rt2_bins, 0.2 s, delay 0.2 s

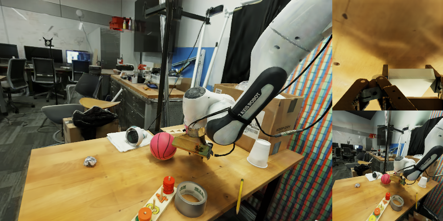R 586 -57 24, 21 -40 -90, 87 49 -2, 53. Camera 131 433 418, 80 -53 -30, -52 -85 10

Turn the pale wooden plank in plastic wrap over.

0 128 128 128 127 128 128 217
